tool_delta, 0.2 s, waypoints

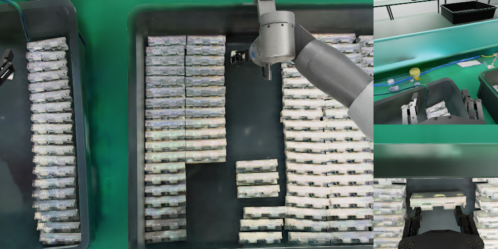R 146 986 350, -3 98 19, 100 2 5, 55. L -331 721 273, 21 29 93, 98 -1 -22, 72. Camera 1046, 0 98 20, 100 0 0

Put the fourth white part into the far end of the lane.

R497501507499499500509
